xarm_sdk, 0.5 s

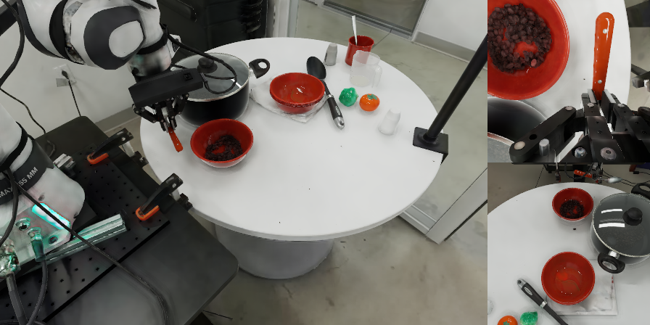R 305 44 109, 0 1 -100, -95 32 0, 13. Camera 60 -468 576, 46 47 -75, 69 -72 -3
arm.set_servo_cartesian([305.5, 44.0, 108.6, -179.9, 0.4, -109.0])
arm.set_gripper_position(122)

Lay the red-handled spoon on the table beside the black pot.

arm.set_servo_cartesian([310.2, 80.9, 47.0, -179.9, 0.2, -109.6])
arm.set_gripper_position(0)
